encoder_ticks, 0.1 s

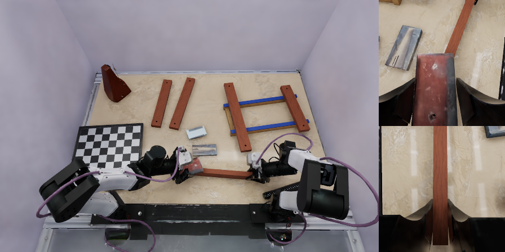R joints -13 76 22 -46 -55 -103, 148 -215 29, 8 82 -56, 100 -10 1, 20. L joints -49 77 16 33 22 13, 174 25 66, 27 -86 -43, -96 -28 -2, 63. Camera -159 -1 963, 51 2 -86, 0 -100 -3
1901,2916,2303,1529,1421,879,20,1495,2923,2232,2422,2298,2195,63

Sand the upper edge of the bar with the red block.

1901,2916,2303,1529,1421,878,0,1442,3017,2310,2404,2285,2192,22
